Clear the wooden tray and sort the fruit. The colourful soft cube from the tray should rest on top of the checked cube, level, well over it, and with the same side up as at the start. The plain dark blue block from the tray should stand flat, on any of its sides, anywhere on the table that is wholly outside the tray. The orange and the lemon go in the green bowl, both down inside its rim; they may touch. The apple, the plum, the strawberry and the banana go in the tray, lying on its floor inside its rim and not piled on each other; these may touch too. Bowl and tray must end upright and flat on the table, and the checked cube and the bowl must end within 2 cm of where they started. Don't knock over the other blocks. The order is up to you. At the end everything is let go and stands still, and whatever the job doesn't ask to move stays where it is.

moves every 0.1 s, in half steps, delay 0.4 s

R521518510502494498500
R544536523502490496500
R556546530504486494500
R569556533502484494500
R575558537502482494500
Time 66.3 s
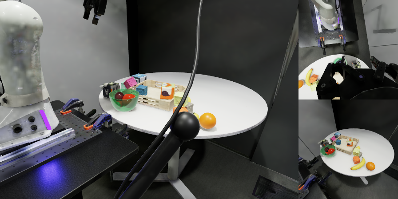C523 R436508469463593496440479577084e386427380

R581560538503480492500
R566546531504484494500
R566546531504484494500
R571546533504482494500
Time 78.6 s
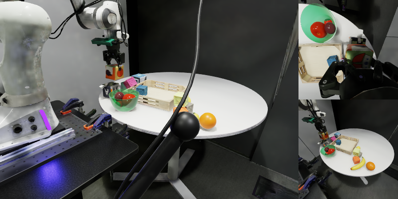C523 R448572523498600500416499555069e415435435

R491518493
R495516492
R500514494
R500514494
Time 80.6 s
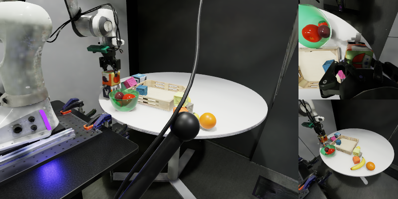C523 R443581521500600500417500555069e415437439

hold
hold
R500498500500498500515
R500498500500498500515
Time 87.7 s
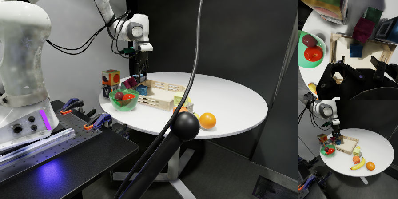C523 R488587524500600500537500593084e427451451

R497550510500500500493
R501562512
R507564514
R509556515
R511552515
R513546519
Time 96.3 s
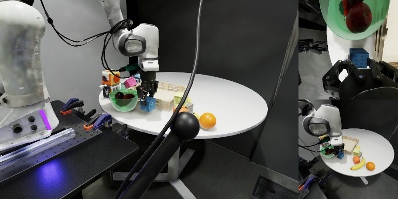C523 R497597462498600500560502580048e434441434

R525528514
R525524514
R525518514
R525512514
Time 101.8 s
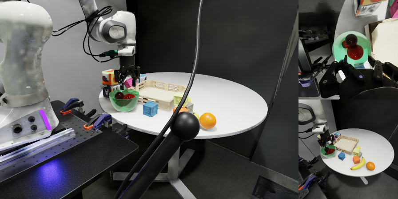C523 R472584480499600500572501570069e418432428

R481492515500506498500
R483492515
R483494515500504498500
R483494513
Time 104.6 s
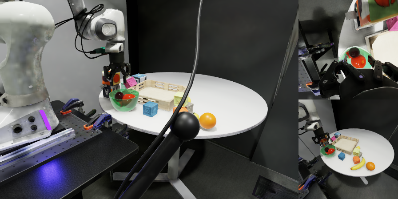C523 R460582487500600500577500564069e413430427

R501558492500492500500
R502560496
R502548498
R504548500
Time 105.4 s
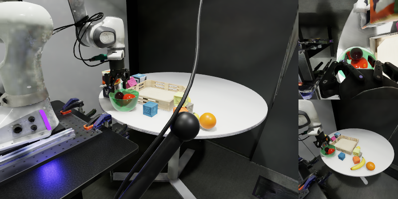C523 R460590485500600500568500573069e416434433

R506534504
R506534504
R506536504
R506534504
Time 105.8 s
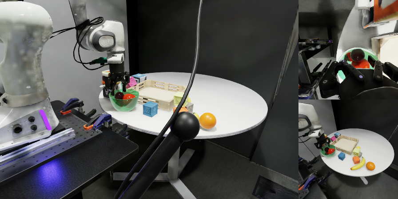C523 R460594484500600500568500573069e417435436

R506530504
R506524504
R506520504
R506516504
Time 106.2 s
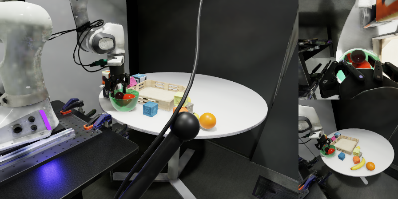C523 R460596485500600500568500573069e418437438

R506516502
R506514502
R504512502
R502508502
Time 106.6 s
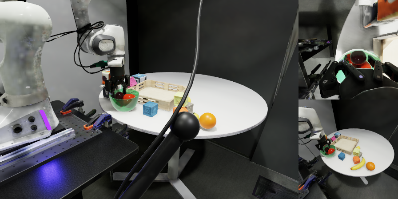C523 R460598485500600500568500573069e419438439

hold
hold
R498496500
R498496498
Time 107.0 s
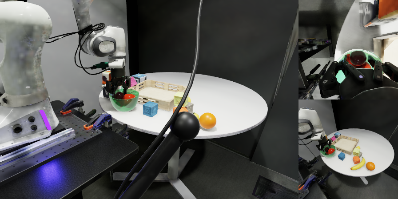C523 R460600485500600500568500574069e420439441

R498496498
R498496498
R498496498
R498496498
R498496498
R498496498
R498496498
R498496498
R498496498
R498496498
R498496498
R498498498
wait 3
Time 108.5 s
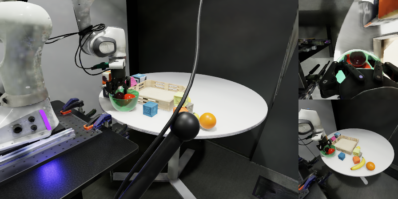C523 R461600485500600500568500574069e420440441

hold
hold
hold
R500500500500500500460
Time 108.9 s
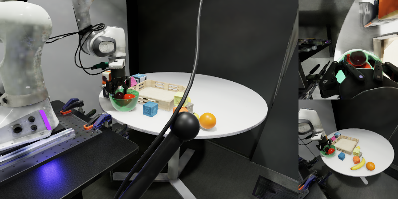C523 R460600485500600500568500574069e420439441

R500500500500500500460
R500502500500500500460
R500502500500500500460
R500502500500500500460
R500500500500500500460
R500502500500500500460
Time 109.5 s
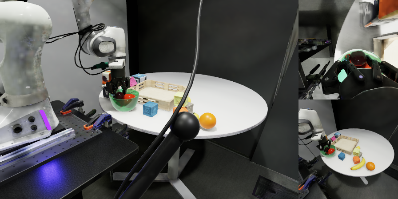C523 R460600485500600500568500574055e420439441

hold
R500476500
R500448500
R511410511
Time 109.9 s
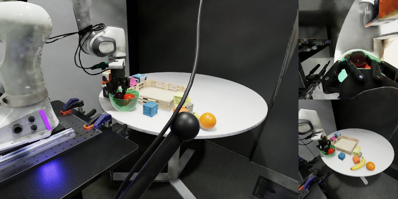C523 R460600485500600500568500574054e419439440

R518378521
R527386536498490502490
R536406547498480502490
R548442559498468500490
R559474566496458498490
R554496552494464498490
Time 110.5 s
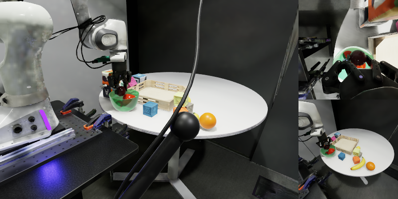C523 R463590487500600501566499575054e417435435

R562514556492464499490
R569526561492462499490
R565528559492466499490
R565538561492460499490
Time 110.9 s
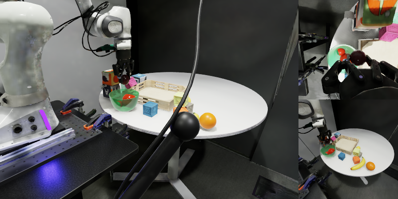C523 R467579496500600503555497583054e416432430

R563544562494454500490
R559564560494462500490
R556582556494476500490
R550592552494486500490
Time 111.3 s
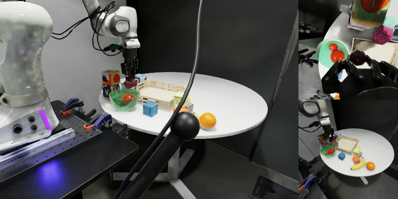C523 R475579503500600503540497591054e419436435

R537578541494492500490
R528574532496494500490
R522566524
R518562521
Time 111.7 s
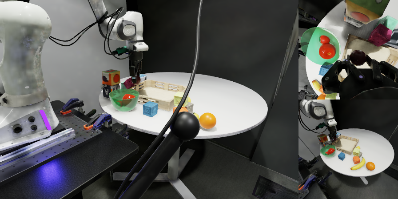C523 R482585510500600502525498597054e424442443

R517556517
R515550515
R513544513
R511540511
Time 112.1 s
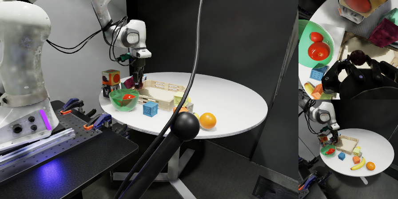C523 R484594514500600500523500597054e427449449

R511538511
R511538509
R511538509
R511534509
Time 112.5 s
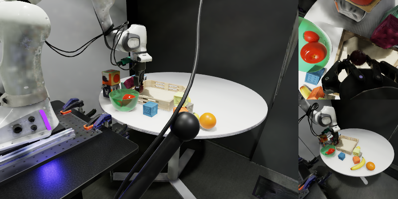C523 R485599514500600500522500597054e429452452

R511528509
R509522509
R509518507
R509516507
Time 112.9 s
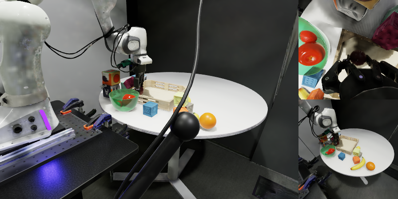C523 R485602514500600500522500597054e430454453

R508516505
R506512504
R504508504
hold
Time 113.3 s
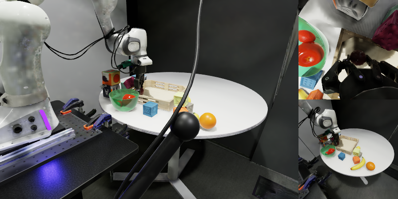C523 R485603515500600500522500598054e430455454

hold
R498496500
R498496498
R498496496
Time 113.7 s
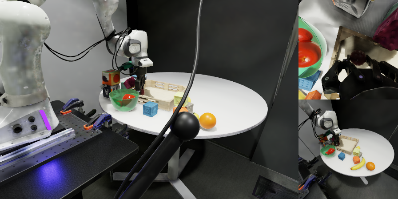C523 R486605515500600500522500598054e431457455

R498496496
R498496496
R498496496
R498496496
R498496496
R498496496
R498496496
R498496496
R498496496
R496498496
R496498496
R498498496
R498500498
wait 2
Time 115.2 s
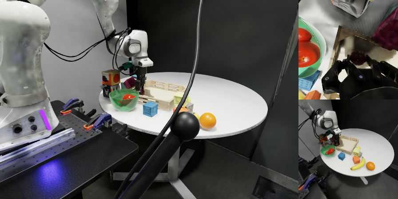C523 R487605516500600500522500598054e431457455

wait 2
R500500502500500500531
R500500502500500500531
R500500502500500500531
R500498502500500500523
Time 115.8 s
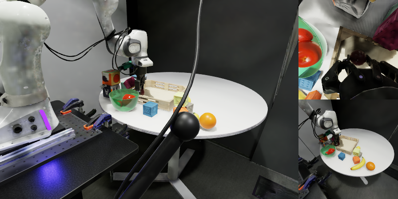C523 R486605515500600500522500598054e431457455

R500476502500500500514
R500452502
R495418488
R490390471
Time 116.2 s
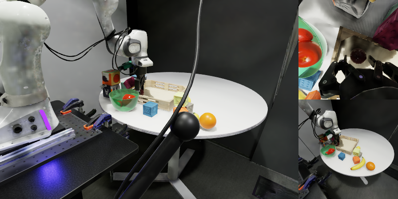C523 R486605515500600500522500598075e431457455

R482396441496494500500
R472412420496490500500
R467434410496486498500
R463462401496484498500
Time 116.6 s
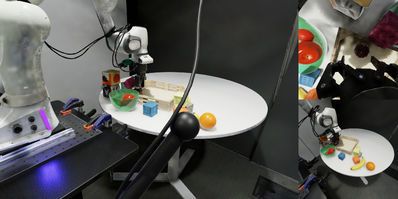C523 R486599517500600502522499598085e430453452

R462480397496482498500
R467490400498482496500
R471496404498484496500
R477496411500484496500
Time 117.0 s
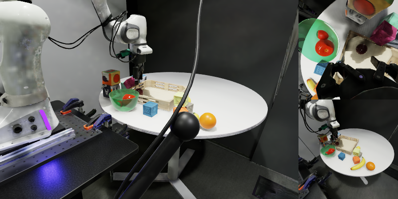C523 R484587508499600502518499598085e426443443

R482494423500486496500
R489492437502488496500
R496490452502492494500
R501490462502492494500
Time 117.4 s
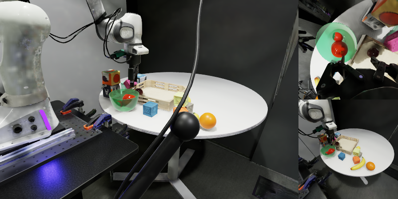C523 R478586495498600500510501599085e423437436

R504492468500494496500
R504492474500494496500
R508492475502496496500
R508492477502496496500
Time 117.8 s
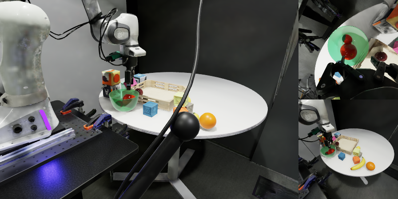C523 R474587485498600500505500600085e422434431

R508492477502496496500
R508492479502496496500
R511492485502496494500
R513492491502496494500
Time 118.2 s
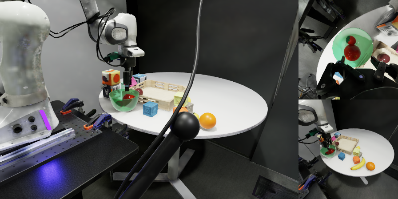C523 R472587482498600500503501600085e421433429

R514492495
R516492497
R516492499
R516494499
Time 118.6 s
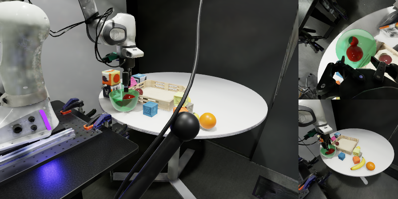C523 R472587479498600500502500600085e420432428

R514494499
R508496499
R504498500
hold
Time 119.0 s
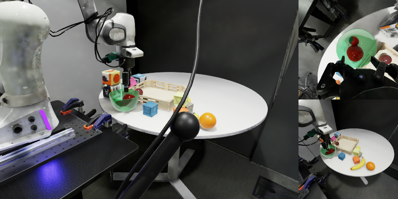C523 R472586479499600500501500600085e420432427

hold
hold
R494508500499500490500
R490514501499496480500
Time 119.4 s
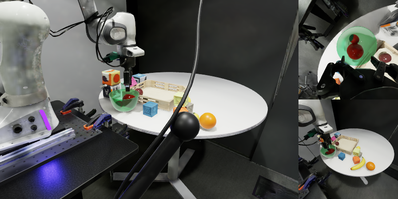C523 R473586479500600500500500600085e420432427

R488536501499496480500
R484554503499496486500
R490552503500498494500
R502554502
R508554505
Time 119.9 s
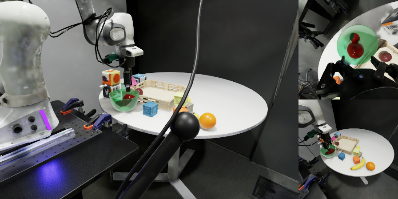C523 R474586478506600500499500600085e420432427

R507542508
R509544509
R511542511
R513542513
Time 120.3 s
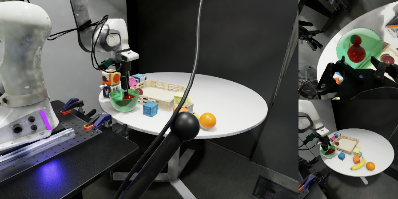C523 R472592478510599501497499600085e420434431

R511536513
R511534511
R511534511
R511534511
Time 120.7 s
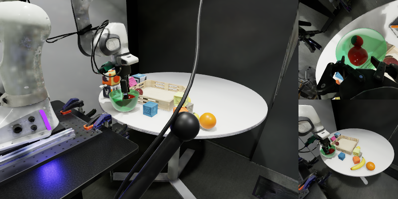C523 R472596477511599501497500600085e422436435

R511536511
R509534509
R509530509
R507524510
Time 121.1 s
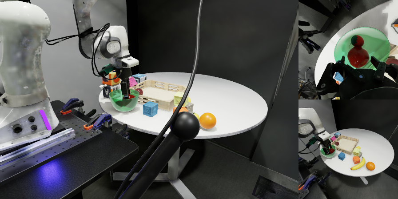C523 R472598477511599501498500600085e424438437

R507520510
R507518510
R507516510
R507516508
